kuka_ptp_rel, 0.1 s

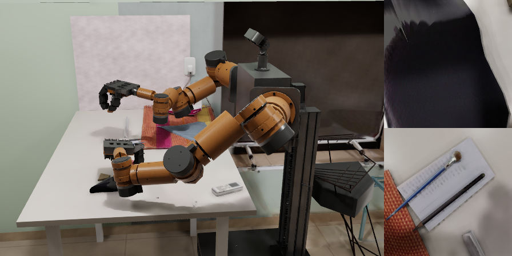R joints 165 -95 18 47 -26 -105 -89, 655 -256 199, 31 7 -95, -37 93 -5, 51, tips -96 -74 149, -104 -125 152, -80 -144 151, -38 -90 41, -19 -109 34. L joints -138 -68 -64 38 -128 -62 -74, 551 111 26, -11 -1 -99, 68 -73 -7, 91, tips -90 63 157, -142 169 144, -106 178 149, -37 90 42, -19 109 34. Camera 435 1773 820, -10 -93 -34, -99 11 0

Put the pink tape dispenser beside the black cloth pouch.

R: GRIP(50.1)
L: PTP_REL {A1 0.40, A2 0.46, A3 0.06, A4 1.04, A5 -0.08, A6 0.23, A7 -0.45}
L: GRIP(120.9)
L: SET_thumb({thumb_x -1.8, thumb_y -2.6, thumb_z 1.9})
L: SET_index({index_x -11.2, index_y 12.1, index_z -3.8})
L: SET_middle({middle_x -17.1, middle_y 19.7, middle_z -6.4})
